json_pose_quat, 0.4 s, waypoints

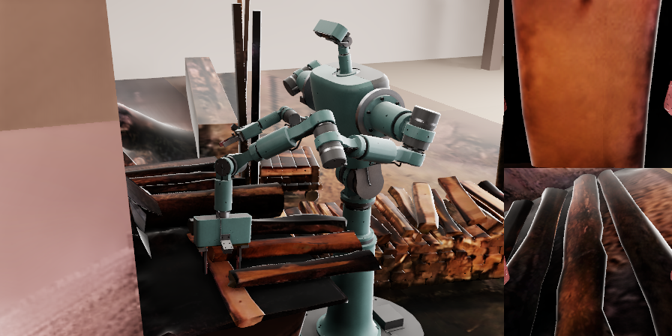R 314 -416 126, 93 0 -37, -11 -95 -29, 86. L 559 332 23, 9 16 -98, 100 0 9, 86. Camera 961 1676 823, -32 -88 -34, -94 34 0
{"right": {"position": [0.314, -0.416, 0.126], "rotation": [0.090, -0.819, 0.130, -0.552], "gripper": 0.086}, "left": {"position": [0.559, 0.332, 0.023], "rotation": [0.025, -0.703, -0.706, -0.087], "gripper": 0.086}}

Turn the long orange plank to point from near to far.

{"right": {"position": [0.315, -0.416, 0.126], "rotation": [0.091, -0.819, 0.131, -0.552]}, "left": {"position": [0.560, 0.332, 0.017], "rotation": [0.024, -0.705, -0.704, -0.088]}}
